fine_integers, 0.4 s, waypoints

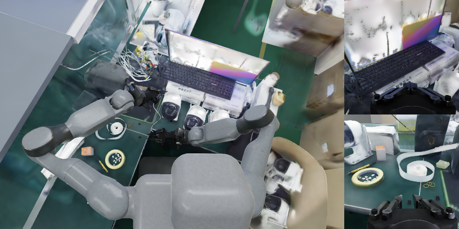R 331 163 85, 8 88 -47, 100 -9 0, 24. L 531 59 282, 47 -67 -58, -82 -57 0, 0. Camera 44 43 1365, 32 -1 -95, 1 -100 2
33145,16295,8521,-16419,-14981,-9859,2395,53069,5946,28197,21849,-11423,11317,0

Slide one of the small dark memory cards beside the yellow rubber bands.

42268,20015,2700,-20711,-14728,-8712,2430,53041,5930,28198,21857,-11417,11312,0
